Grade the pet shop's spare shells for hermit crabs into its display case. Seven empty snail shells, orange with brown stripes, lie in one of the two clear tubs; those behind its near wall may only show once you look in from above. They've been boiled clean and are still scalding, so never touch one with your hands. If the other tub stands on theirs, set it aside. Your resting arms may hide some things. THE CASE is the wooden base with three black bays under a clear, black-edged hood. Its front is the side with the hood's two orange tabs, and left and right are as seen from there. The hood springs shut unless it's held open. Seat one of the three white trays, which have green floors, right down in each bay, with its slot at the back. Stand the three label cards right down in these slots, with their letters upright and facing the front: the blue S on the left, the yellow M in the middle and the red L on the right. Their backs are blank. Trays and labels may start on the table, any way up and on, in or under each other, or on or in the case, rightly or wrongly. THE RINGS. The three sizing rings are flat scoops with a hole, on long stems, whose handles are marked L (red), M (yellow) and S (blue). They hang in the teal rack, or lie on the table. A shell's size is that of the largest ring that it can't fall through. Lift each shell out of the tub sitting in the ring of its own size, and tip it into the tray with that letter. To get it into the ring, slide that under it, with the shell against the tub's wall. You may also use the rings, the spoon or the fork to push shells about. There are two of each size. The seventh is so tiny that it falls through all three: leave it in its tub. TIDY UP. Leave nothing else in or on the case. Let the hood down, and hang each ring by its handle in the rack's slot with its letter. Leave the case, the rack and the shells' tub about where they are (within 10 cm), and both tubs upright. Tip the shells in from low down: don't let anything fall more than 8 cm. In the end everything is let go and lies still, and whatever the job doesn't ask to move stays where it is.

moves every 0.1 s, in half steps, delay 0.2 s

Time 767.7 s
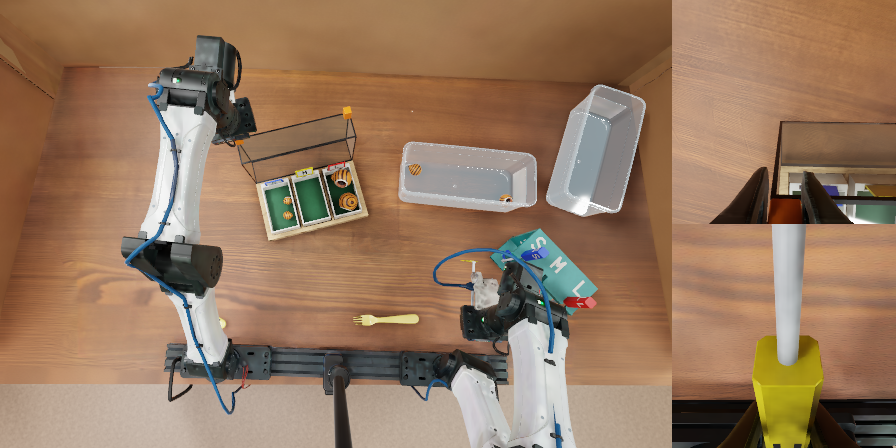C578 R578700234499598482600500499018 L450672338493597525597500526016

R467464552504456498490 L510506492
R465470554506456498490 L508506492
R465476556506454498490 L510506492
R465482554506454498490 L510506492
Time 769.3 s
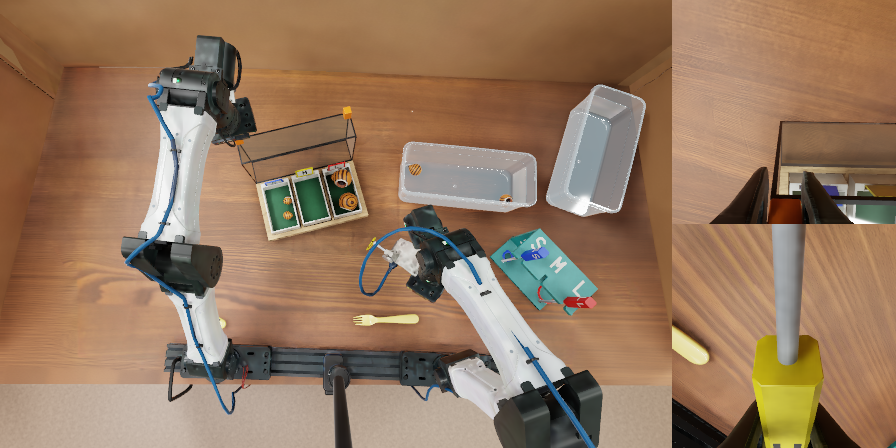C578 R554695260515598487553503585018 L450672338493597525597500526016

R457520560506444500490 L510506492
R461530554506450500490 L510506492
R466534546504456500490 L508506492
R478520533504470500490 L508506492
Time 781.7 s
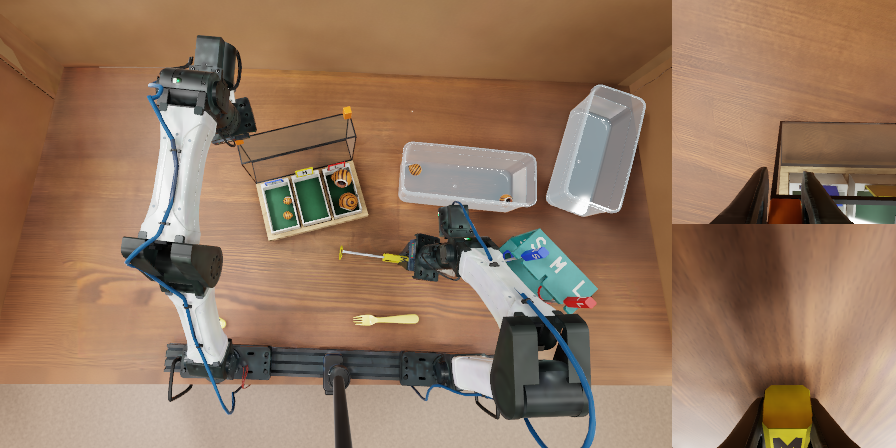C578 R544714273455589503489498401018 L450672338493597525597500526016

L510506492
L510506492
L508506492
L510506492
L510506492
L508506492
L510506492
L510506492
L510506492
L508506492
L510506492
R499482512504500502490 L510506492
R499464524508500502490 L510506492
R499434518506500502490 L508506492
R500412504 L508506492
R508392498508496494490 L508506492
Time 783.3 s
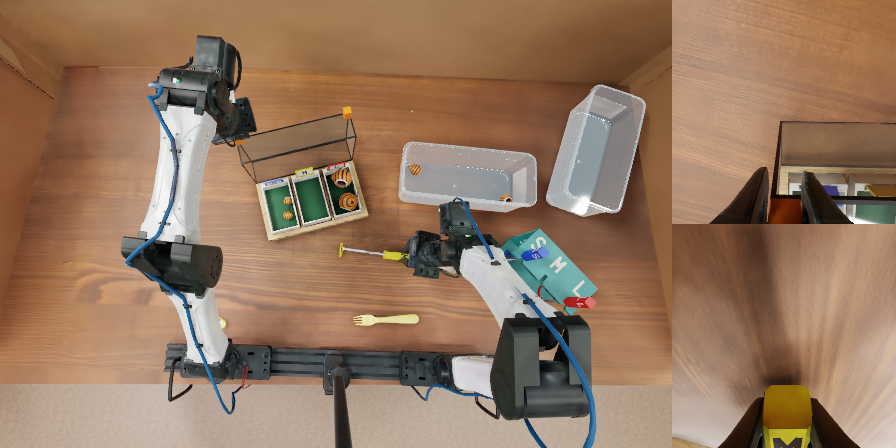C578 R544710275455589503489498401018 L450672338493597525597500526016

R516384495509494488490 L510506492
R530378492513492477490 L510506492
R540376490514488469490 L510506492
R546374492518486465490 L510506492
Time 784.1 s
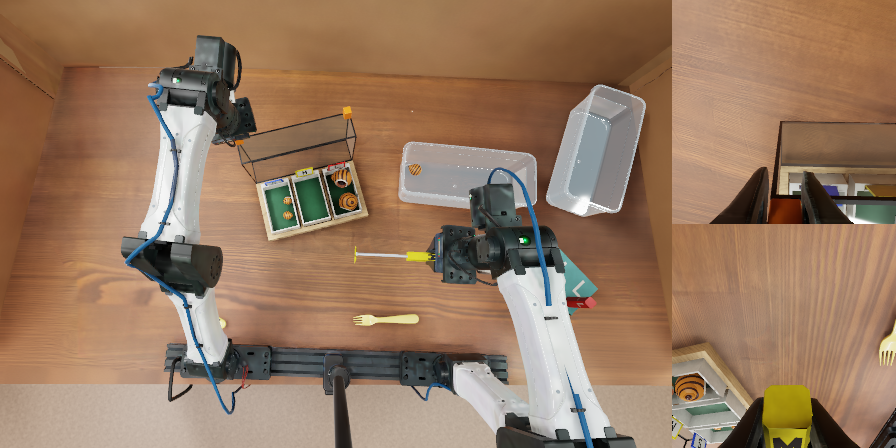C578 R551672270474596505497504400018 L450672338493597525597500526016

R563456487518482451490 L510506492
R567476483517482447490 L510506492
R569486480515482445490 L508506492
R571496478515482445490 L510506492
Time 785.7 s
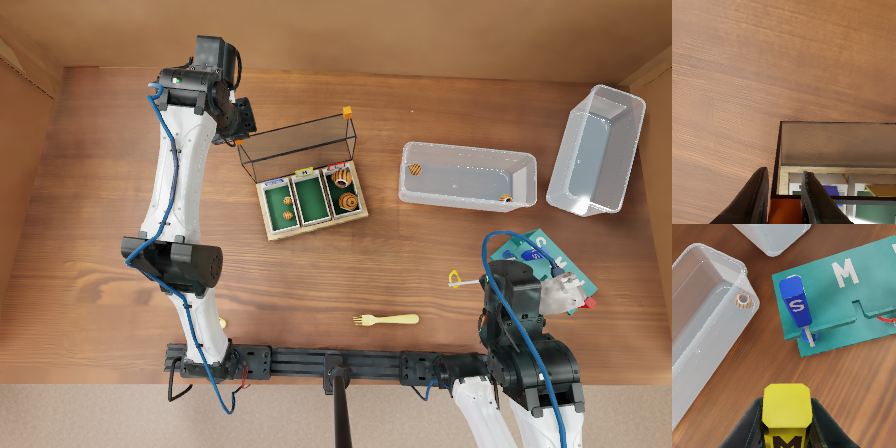C578 R589658260557566550549522416017 L450672338493597525597500526016

R568512466493486438490 L510506492
R561526469489484440490 L510506492
R551540473485480445490 L510506492
R534558494480480463490 L510506492
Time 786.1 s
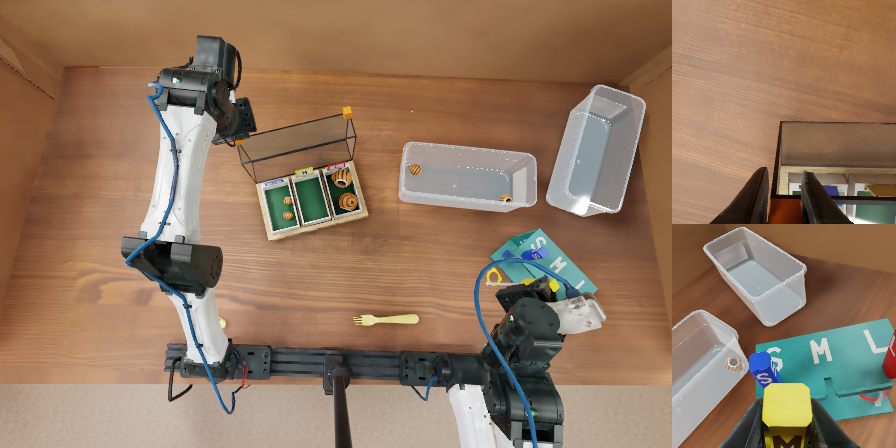C578 R599656256570542557555518418017 L450672338493597525597500526016

R519562515479478477490 L510506492
R507560526481480489490 L510506492
R505550522488484495490 L508506492
R503540518494488498490 L508506492
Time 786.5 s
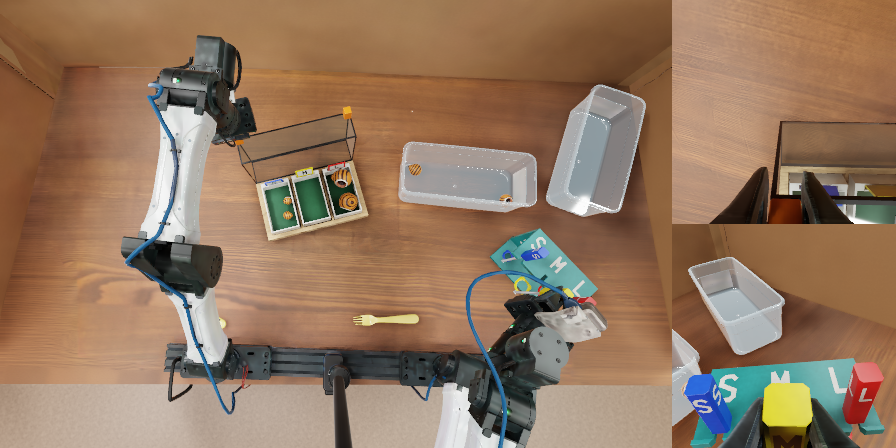C578 R608662254576530558560503420017 L450672338493597525597500526016

R505536516494492500490 L510506492
R507534516494494502490 L510506492
R511534515494496502490 L508506492
R511536513494496504490 L510506492
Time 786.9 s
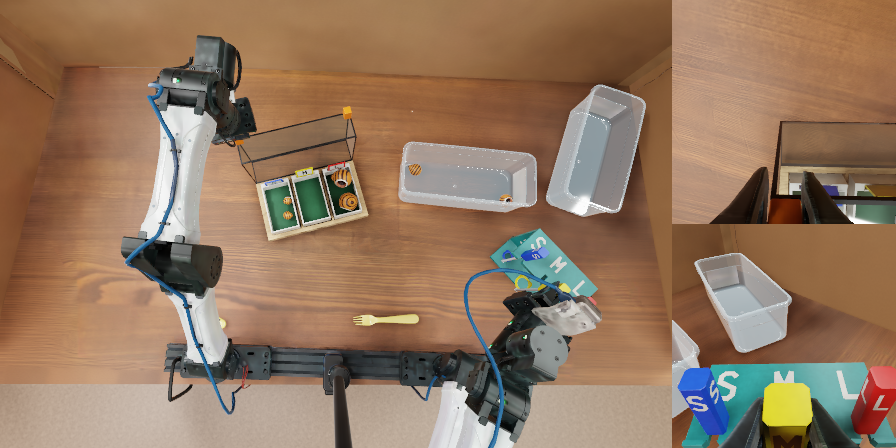C578 R609664255574528561563501422017 L450672338493597525597500526016

R509538514494496504490 L510506492
R507534512494496504490 L510506492
R502532508494496504490 L510506492
R500528504496498504490 L510506492
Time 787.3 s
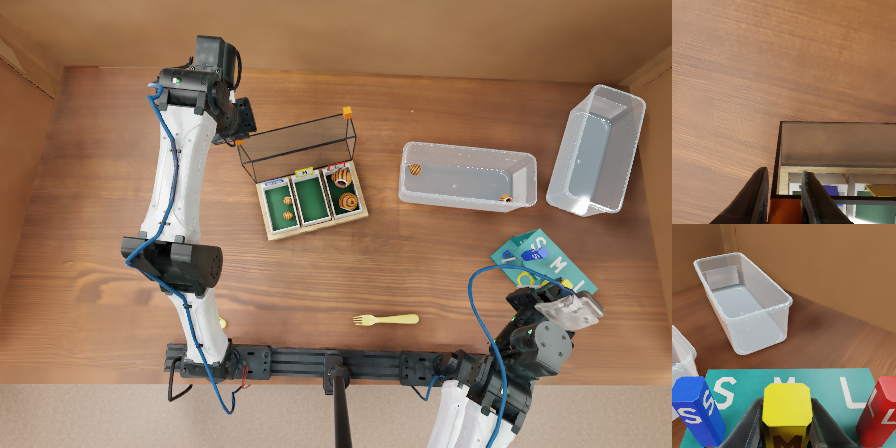C578 R611665257574528561563501423018 L450672338493597525597500526016

R500526504 L510506492
R500526502 L510506492
R500526502 L510506492
R500520502 L510506492
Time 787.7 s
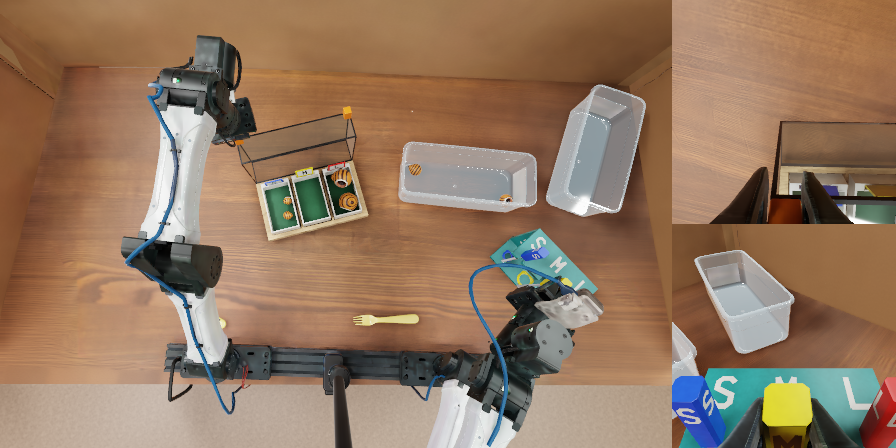C578 R611666258574529561564500423018 L450672338493597525597500526016

R500510502 L508506492
L510506492
L510506492
L510506492
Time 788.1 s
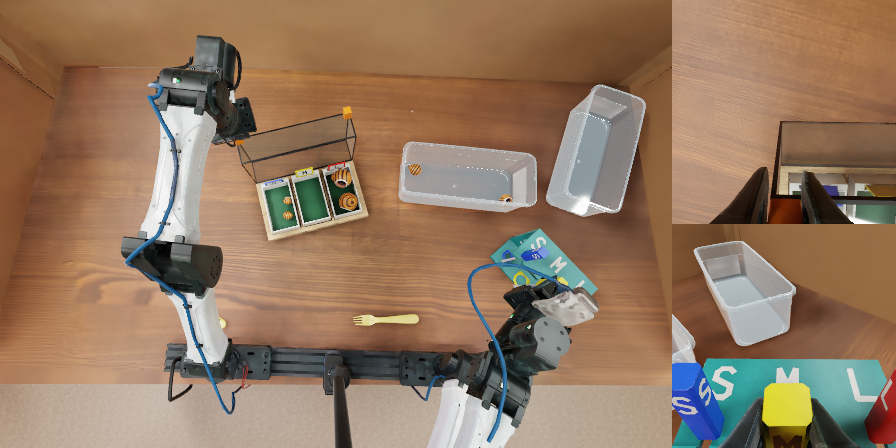C578 R611669258573531561564500423018 L450672338493597525597500526016

L510506492
L508506492
L508506492
R502500502 L510506492
R504500504 L510506492
R510504507 L510506492
R517506511 L508506492
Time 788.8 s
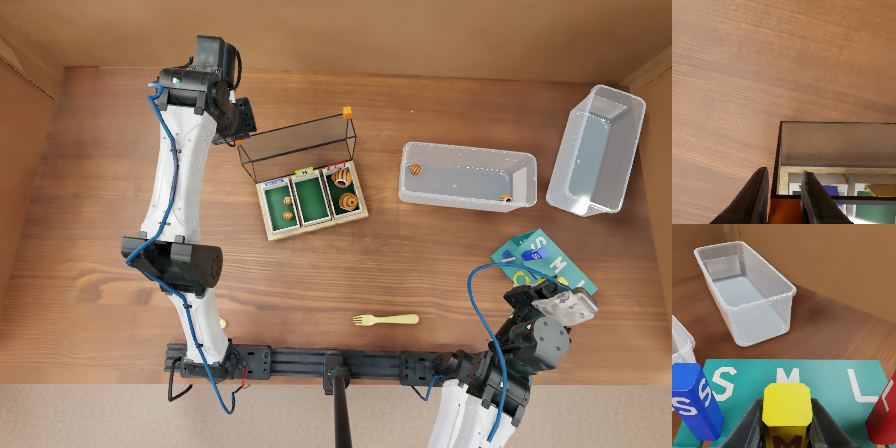C578 R611669258573531561564500423018 L450672338493597525597500526016

R519510515 L508506492
R515512515 L510506492
R509510512496498500490 L510506492
R506512508 L510506492
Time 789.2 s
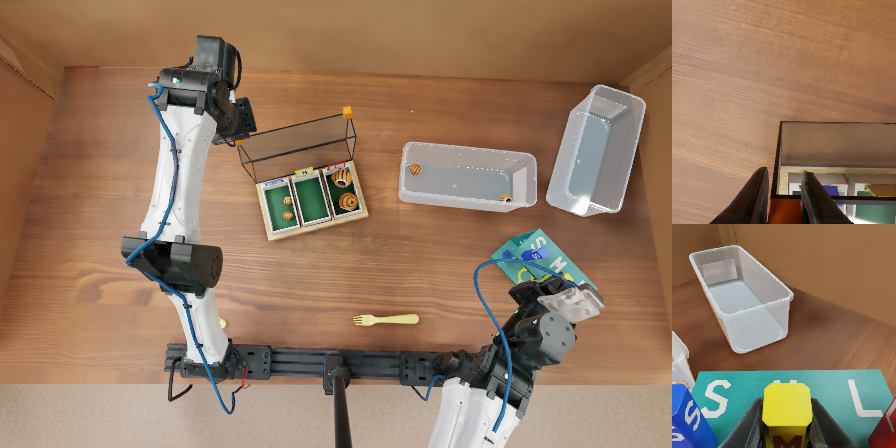C578 R614669260574530561563501423018 L450672338493597525597500526016

R506512506 L508506492
R504514504 L508506492
R502516502 L510506492
R500514500 L510506492
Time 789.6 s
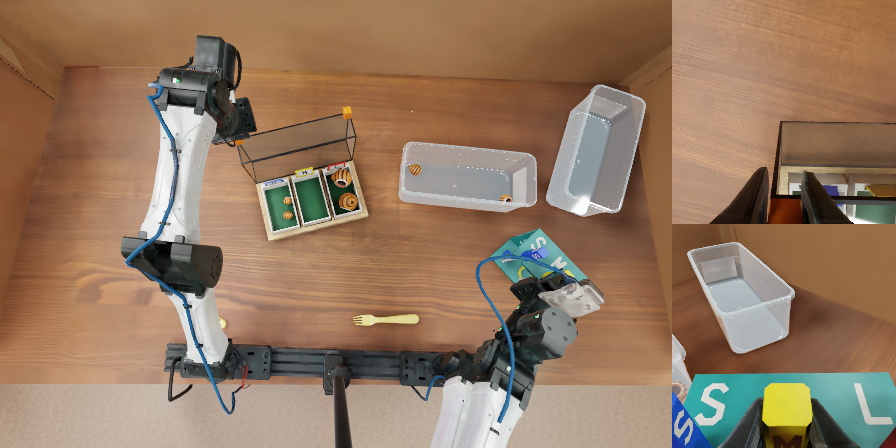C578 R615671262573531561563501423018 L450672338493597525597500526016

R500510500 L510506492
R500506500 L510506492
L510506492
L510506492
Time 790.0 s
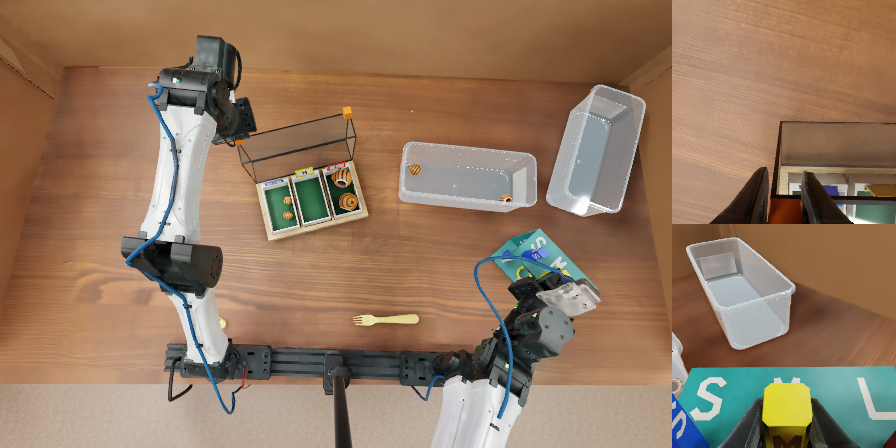C578 R616673262573531561563501423018 L450672338493597525597500526016

L510506492
L508506492
L508506492
L510506492
L510506492
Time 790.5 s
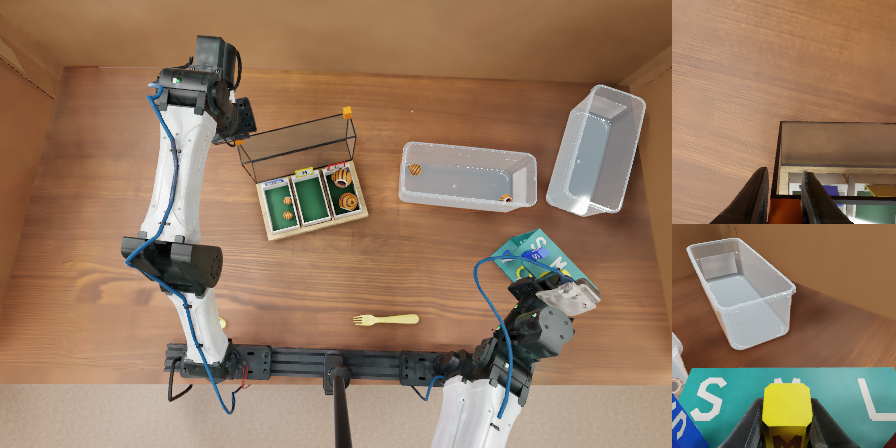C578 R616673262573531561564501423018 L450672338493597525597500526016

L510506492
L508506492
L510506492
L510506492
R500502498500502500530 L510506492
R500502500500502500530 L510506492
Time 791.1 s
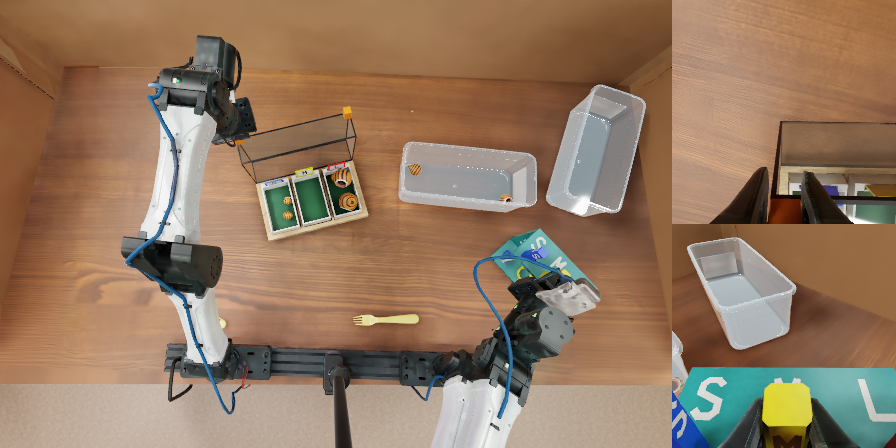C578 R615673262573531561564500423018 L450672338493597525597500526016

R500498500500502500519 L508506492
R502494500 L510506492
R502492500 L510506492
R500492500 L510506492
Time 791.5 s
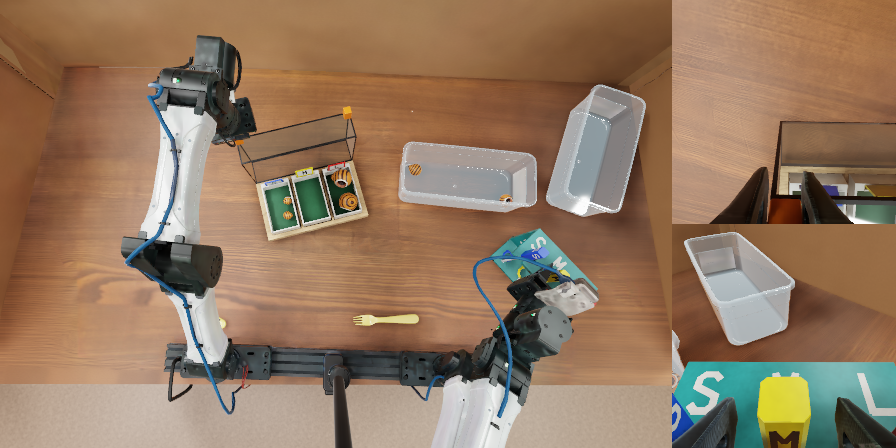C578 R616674262573532560564500423046 L450672338493597525597500526016

R494470496504500498500 L510506492
R488448495508500496500 L508506492
R475430485508498496500 L510506492
R465418476508500498500 L510506492
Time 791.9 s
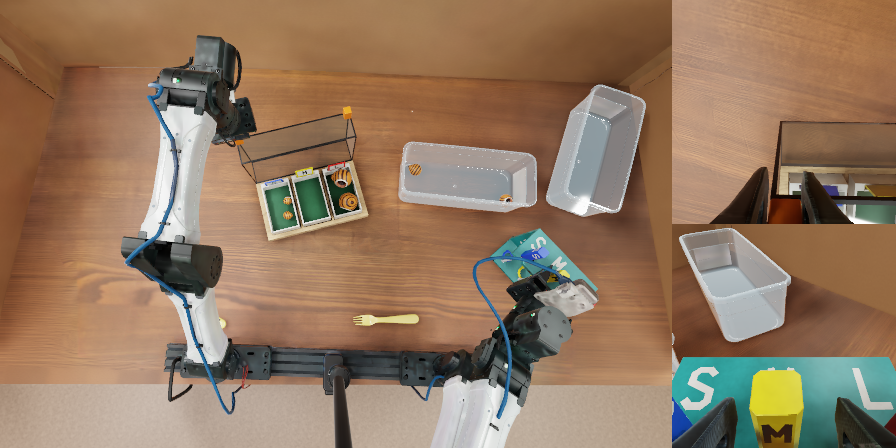C578 R615675260573534559563498422046 L450672338493597525597500526016

R473414481499500510493 L508506492
R490406491491502520493 L510506492
R504424504485504529495 L510506492
R507460512482502533500 L508506492
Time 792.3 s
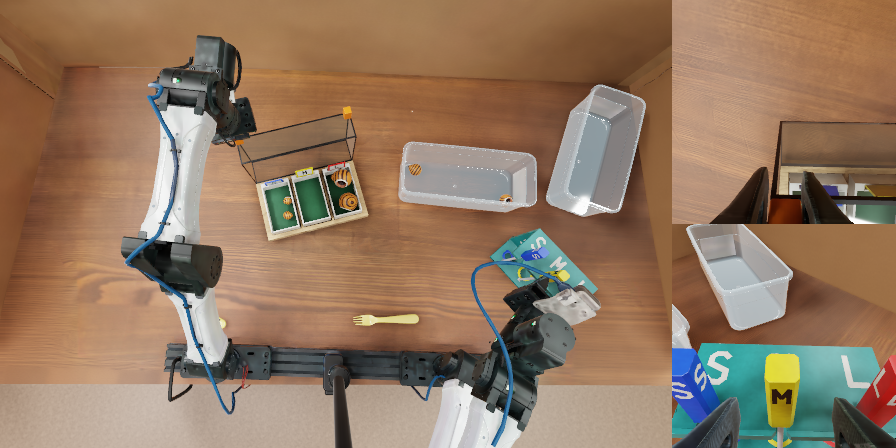C578 R610667256571540557564496423042 L450672338493597525597500526016

R505490514480500537500 L510506492
R503498516484498537500 L510506492
R501490516493498526500 L508506492
R501488516495498524500 L510506492
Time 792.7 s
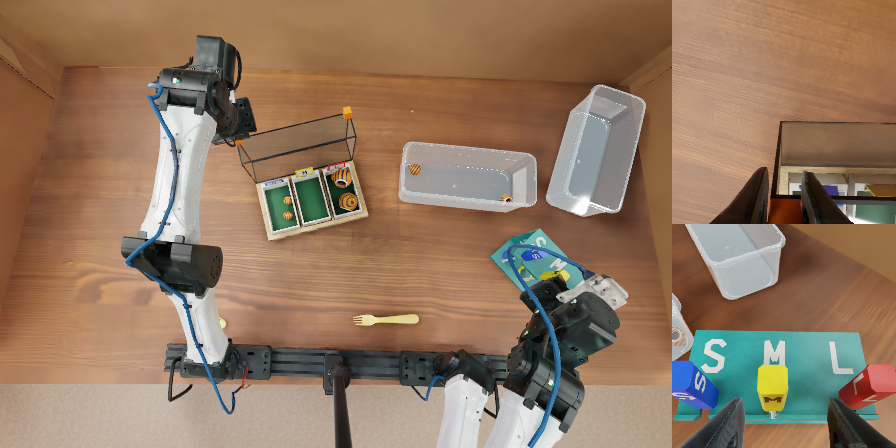C578 R611664256563562546563495422039 L450672338493597525597500526016

R501490514493498524500 L510506492
R503492514491500524500 L510506492
R501494514491498524500 L508506492
R501492514491500524500 L508506492
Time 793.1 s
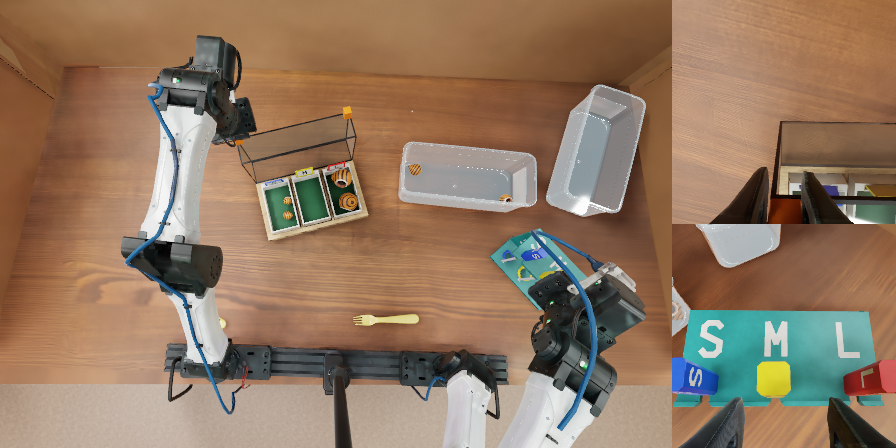C578 R612666257553575539563496423039 L450672338493597525597500526016

R501486512499500516500 L510506492
R501482512504500508500 L510506492
R498480508508500504500 L510506492
R498480506506500502500 L508506492
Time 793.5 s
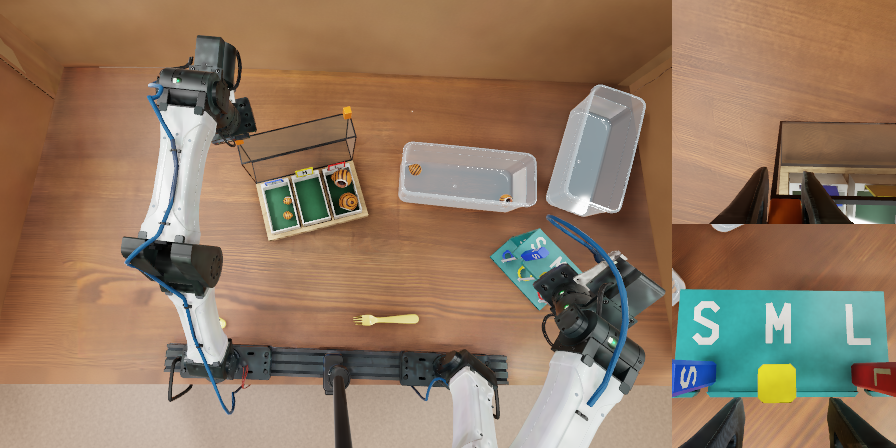C578 R612668258544584532564496423039 L450672338493597525597500526016

R498482506506500502500 L510506492
R500482506506500502500 L510506492
R500486504506500502500 L508506492
R498492502 L510506492
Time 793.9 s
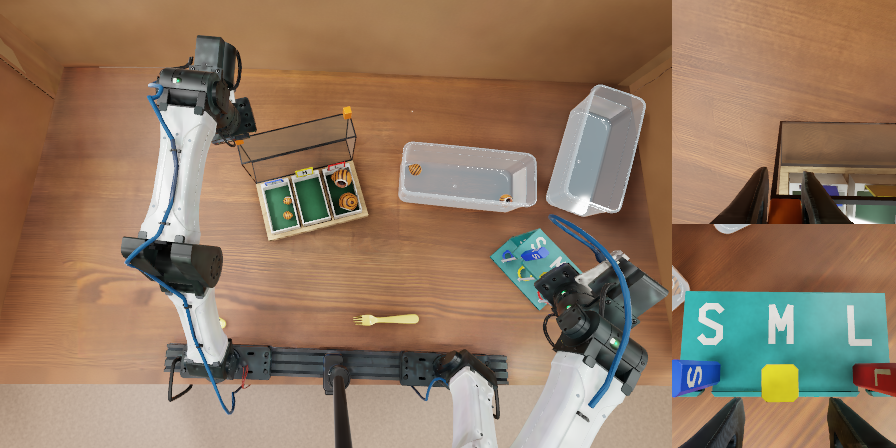C578 R612667258543584533564497423039 L450672338493597525597500526016

L508506492
L510506492
L510506492
L510506492
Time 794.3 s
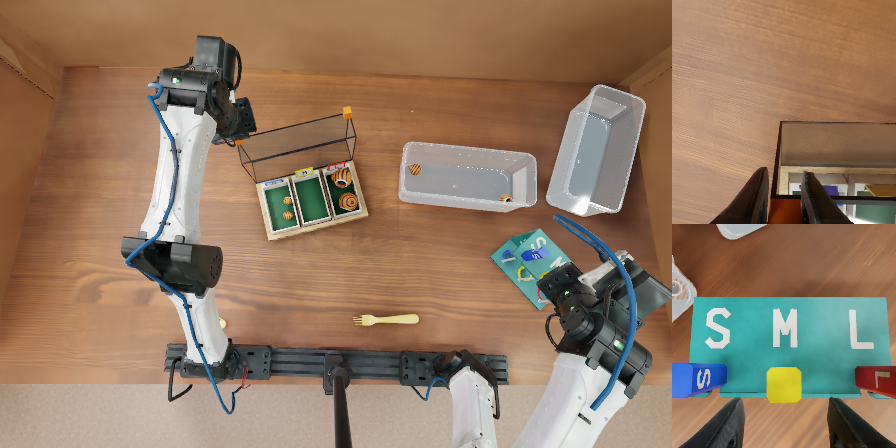C578 R612666259542584534564499423039 L450672338493597525597500526016

L510506492
R502520500498500502500 L510506492
R502536500496498502500 L508506492
R502540498 L508506492
R502552498492498504500 L510506492
R504552502492498504500 L510508492
R506552504494496504500 L510506492
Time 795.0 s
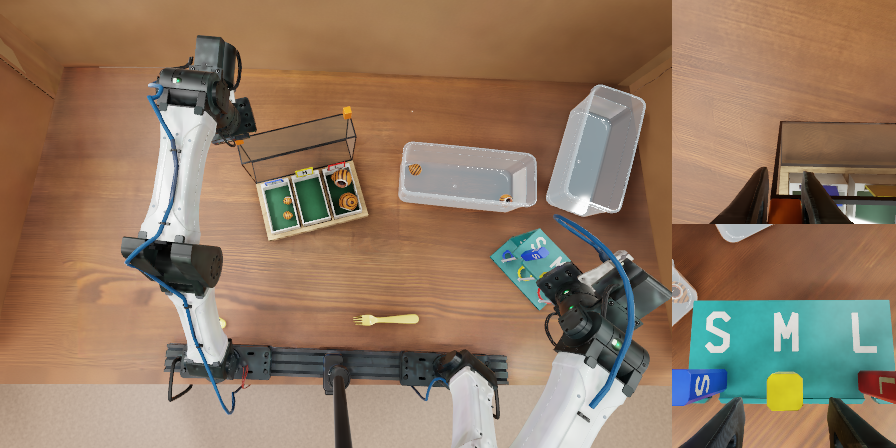C578 R613667259543583535563500423039 L450672338493597525597500526016

R504550502494496504500 L510506492
R500542498494496502500 L508506492
R502536500494496502500 L508506492
R504530504494496500500 L510506492
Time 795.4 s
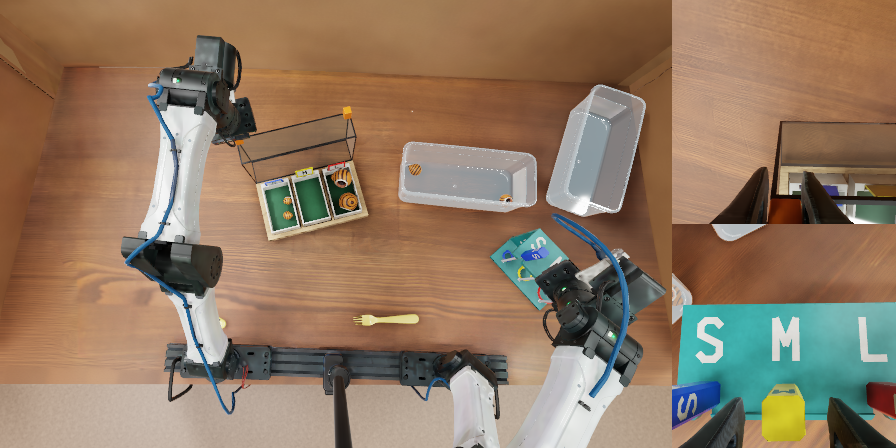C578 R614671261542584535563501422039 L450672338493597525597500526016

R508530506496496500500 L510506492
R508528506 L508508492
R502528502494496500500 L510506492
R498528498494496500500 L508506492
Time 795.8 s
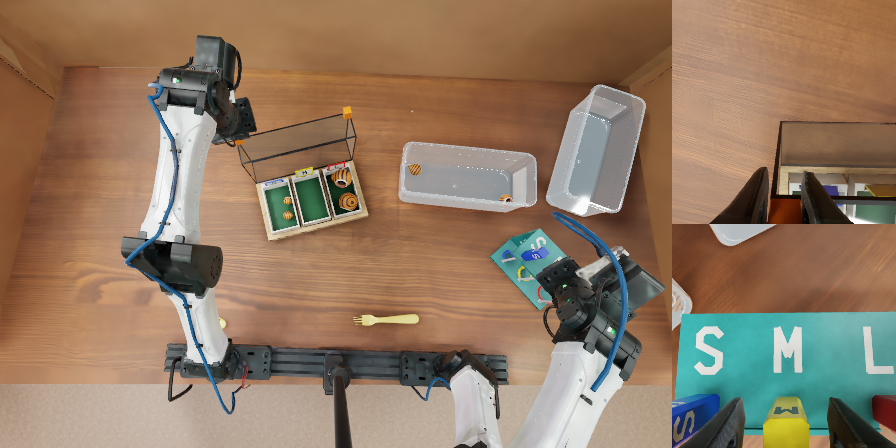C578 R616672262543583536563501422039 L450672338493597525597500526016

R496524496494496500500 L510506492
R496526494494496500500 L508506492
R496526494494496500500 L510506492
R496526494494496500500 L510506492
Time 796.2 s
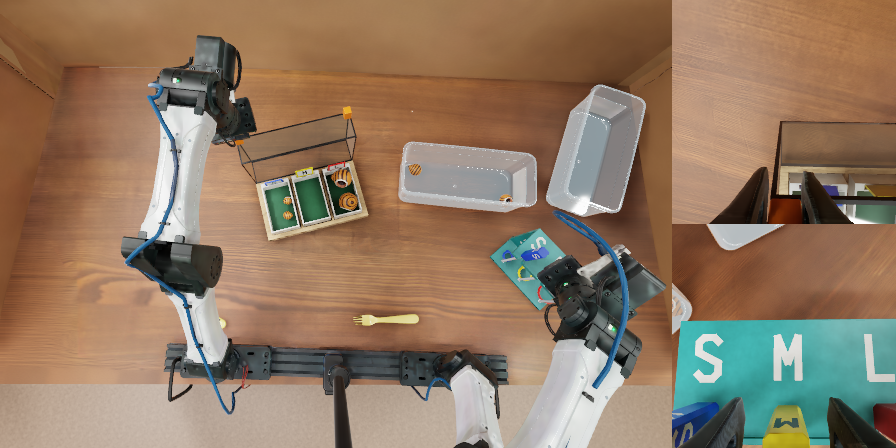C578 R617672263543583536563501422039 L450672338493597525597500526016

R496518496494496500500 L510506492
R498510498 L508506492
R500506498 L510506492
R502504498 L510506492
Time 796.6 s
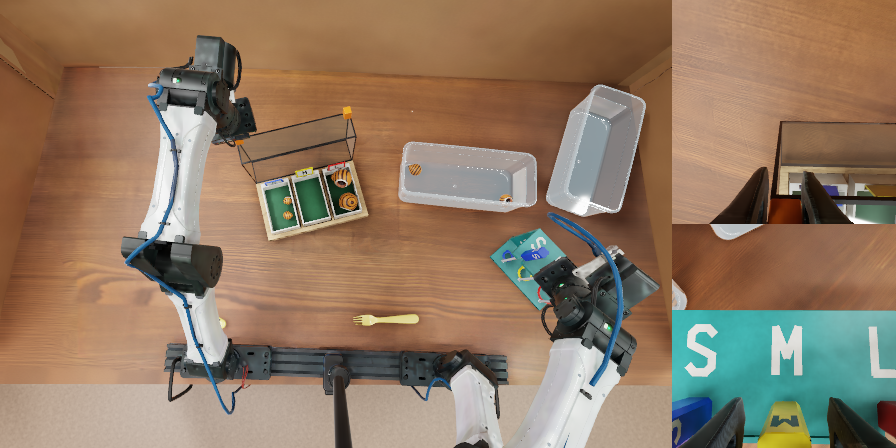C578 R616674262542583535564500423039 L450672338493597525597500526016

L508506492
L508506492
L510506492
R502500500500502500469 L510506492
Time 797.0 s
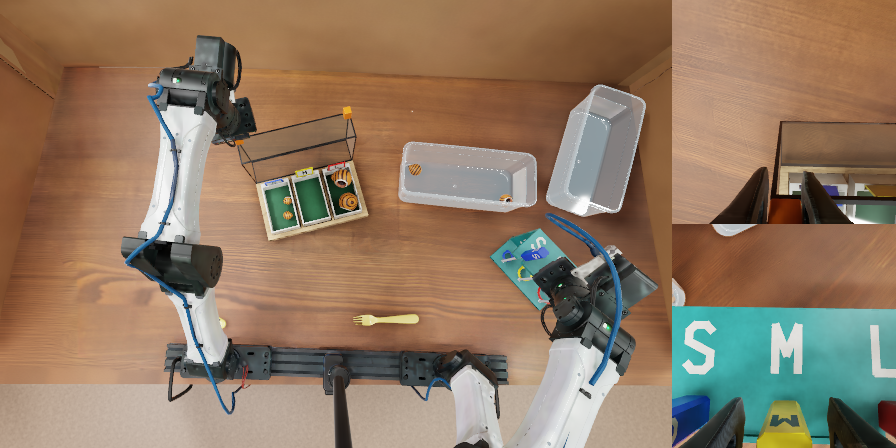C578 R616675262542584535565500424039 L450672338493597525597500526016

R500500500500502500469 L508506492
R500500500500502500487 L508506492
R500500500500502500491 L508506492
R500500500500502500491 L510506492
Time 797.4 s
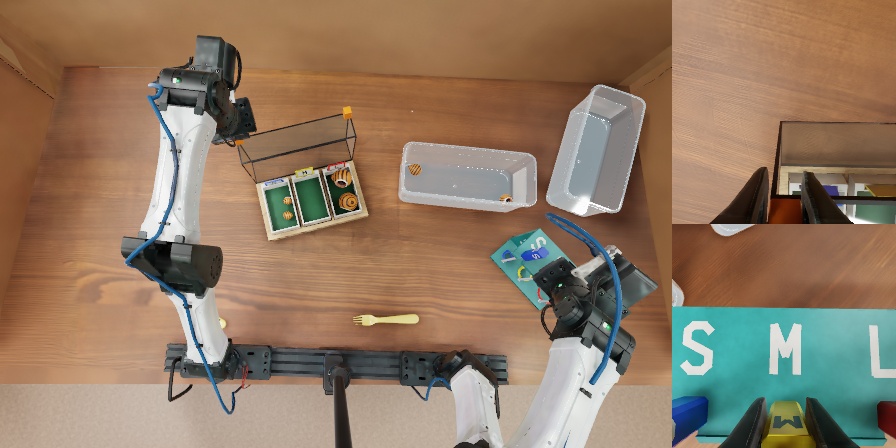C578 R616675262542584535565499424017 L450672338493597525597500526016

R500500500500500500491 L510506492
R504480504504500498490 L508506492
R508460510506500496490 L510508492
R500452504506500496490 L510506492
R494444498508500496490 L508506492
R473452479506500496490 L508506492
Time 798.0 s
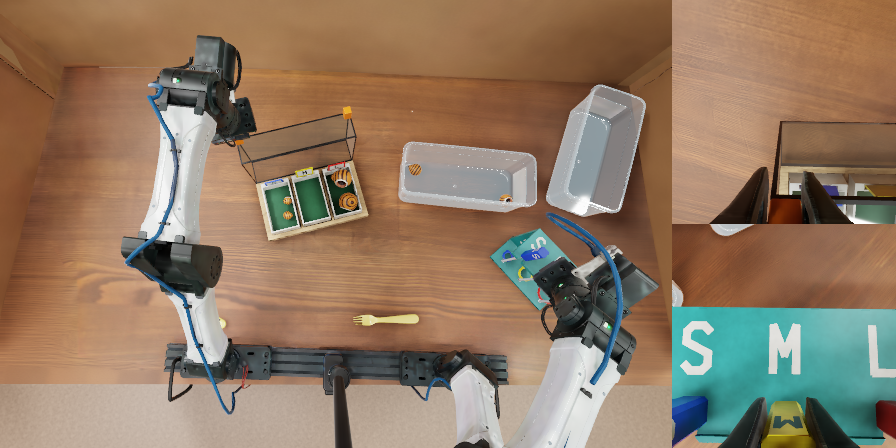C578 R616674262542584534565499424017 L450672338493597525597500526016

R456454466506500496490 L510506492
R444446463506500496490 L510506492
R438446465506500498490 L510506492
R453452476506500498490 L510506492
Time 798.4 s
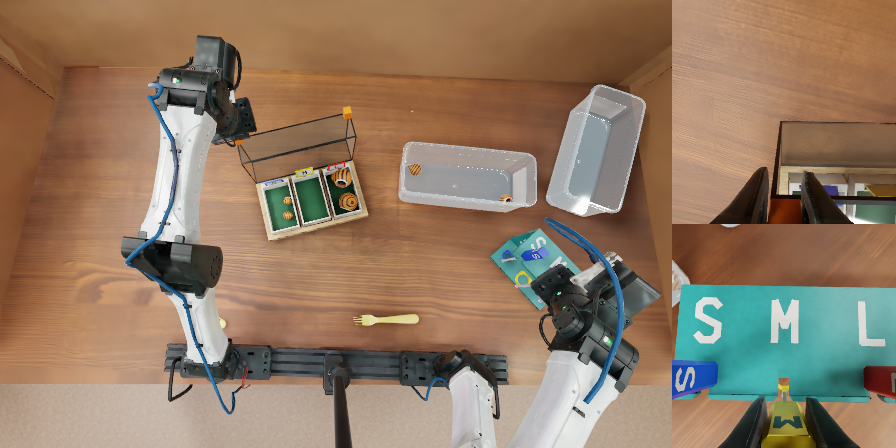C578 R609670256541585534565498424017 L450672338493597525597500526016

R457446512508494496490 L510506492
R452448540508488496490 L510506492
R454454546508488498490 L508506492
R458458550506490500490 L510506492
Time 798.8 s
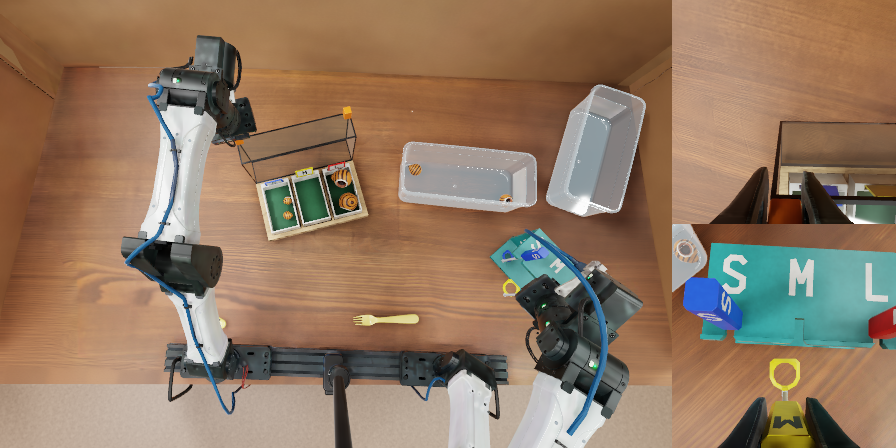C578 R601666255540585535569498428017 L450672338493597525597500526016

R459460558504488500490 L510506492
R457458568506486500490 L510506492
R468462550506490500490 L510506492
R466462550506490500490 L510506492
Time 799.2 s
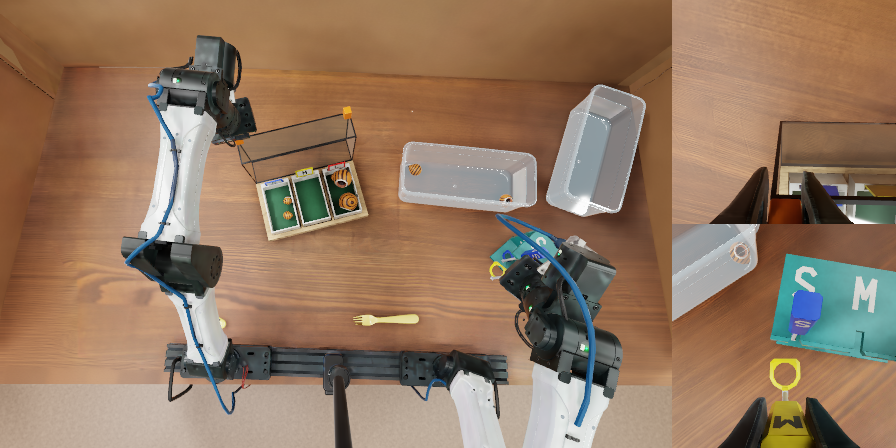C578 R593662265535585540577498436017 L450672338493597525597500526016

R461456558508486498490 L508506492
R453456568508482500490 L508506492
R467464554506488500490 L510506492
R467462556508488500490 L510506492
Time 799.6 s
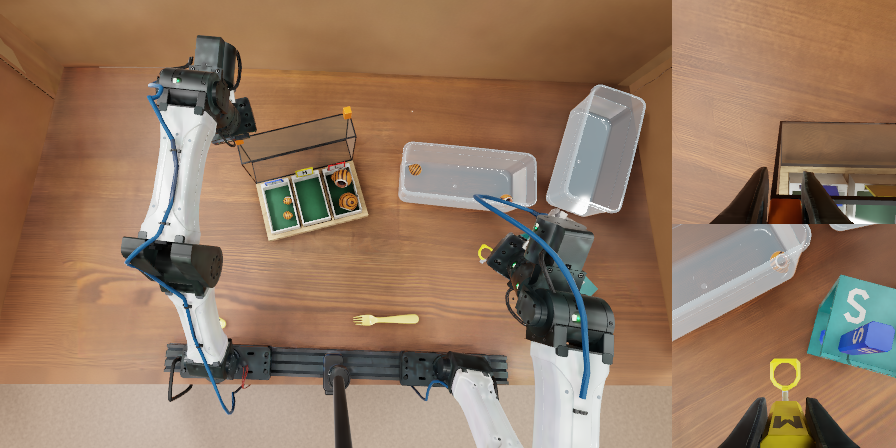C578 R585659276531585542584497445017 L450672338493597525597500526016

R461456562508484500490 L510506492
R452454573508480500490 L508506492
R463460558508484500490 L508506492
R461462558508484500490 L510506492
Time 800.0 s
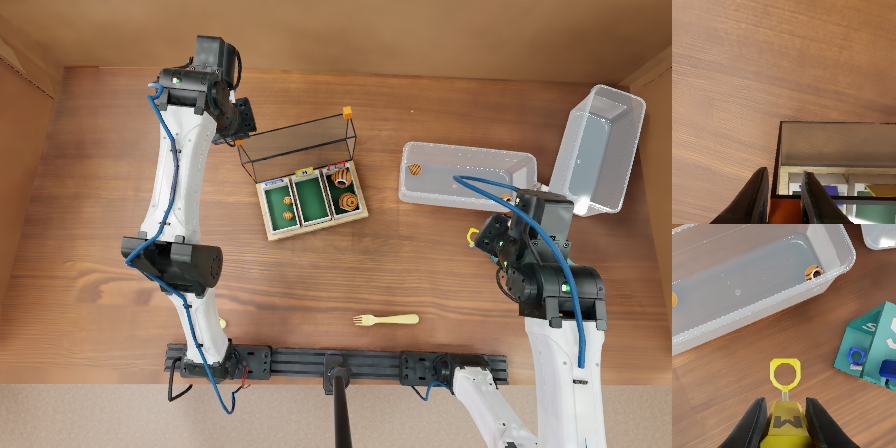C578 R579656285527585545588497453017 L450672338493597525597500526016

R457458564508480502490 L510506492
R450454575508476502490 L510506492
R459462558506480502490 L508506492
R453466556506478502490 L508506492
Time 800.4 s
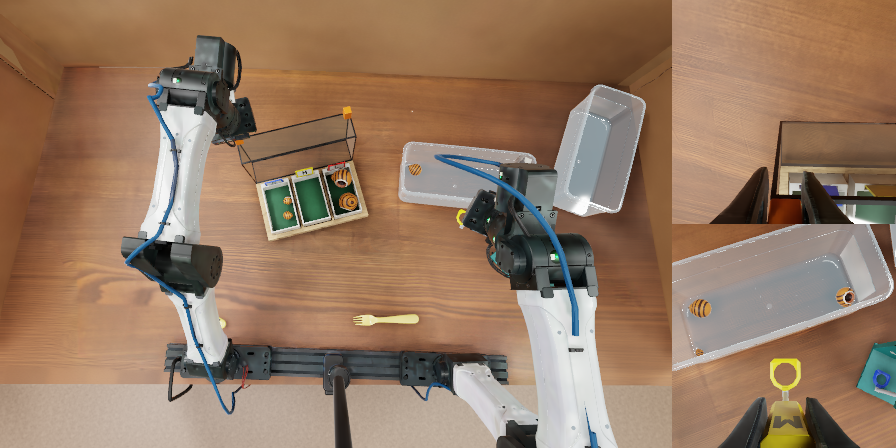C578 R574653293524585547591498459017 L450672338493597525597500526016

R447466563504476502490 L510506492
R440464573504472502490 L510506492
R453472554502476502490 L508506492
R452480550502474502490 L508506492
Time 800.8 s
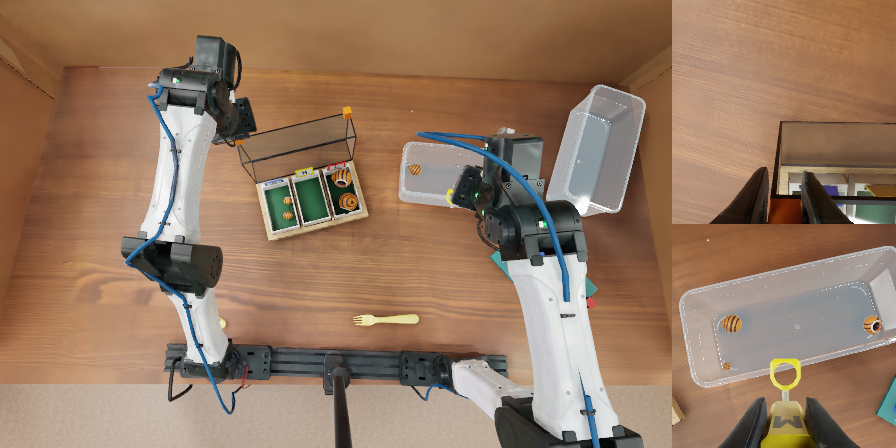C578 R567650304519584551595498468017 L450672338493597525597500526016

R447482557502472502490 L508506492
R437486569502470504490 L510506492
R452488548502476504490 L510506492
R465516530502482504490 L508506492
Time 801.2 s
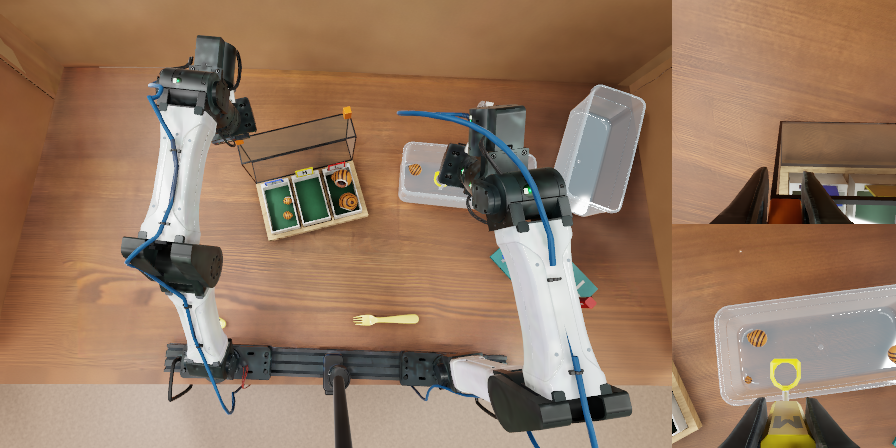C578 R559649316513584552598498479017 L450672338493597525597500526016

R473534521504486504490 L510506492
R477540513502488502490 L510506492
R482554501492488502490 L508506492
R486548505492490504490 L508506492
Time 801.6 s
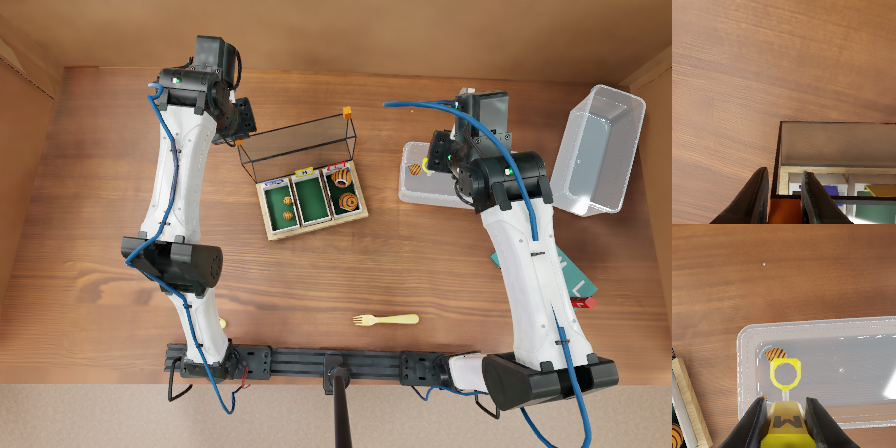C578 R556653321510583555599499484017 L450672338493597525597500526016

R490550505492492504490 L510506492
R492548504492494504490 L510506492
R494536502492494504490 L510506492
R494528504494494504490 L508506492
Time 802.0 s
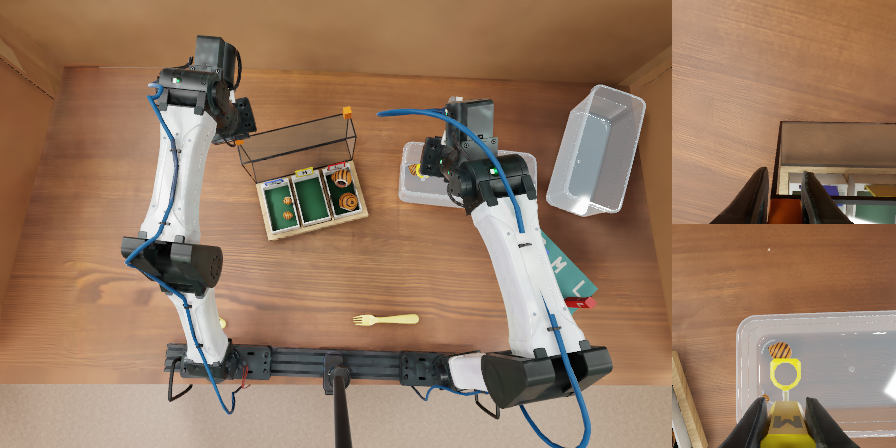C578 R555661321508585552599499487017 L450672338493597525597500526016

R496524504494496504490 L508506492
R498526504494496504490 L510506492
R500526504494496504490 L510506492
R500524504494496504490 L510506492
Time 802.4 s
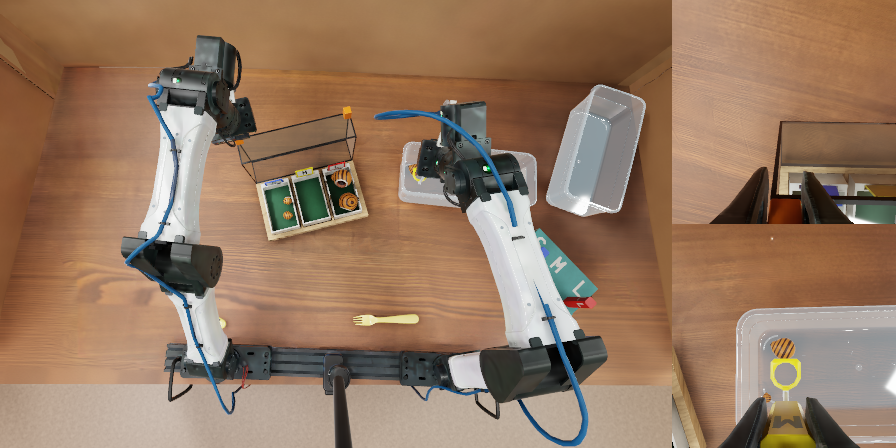C578 R554666322507586550599499488017 L450672338493597525597500526016

R500524504494496504490 L508506492
R500522504496496504490 L510506492
R500516502496496504490 L510506492
R500510500 L510506492
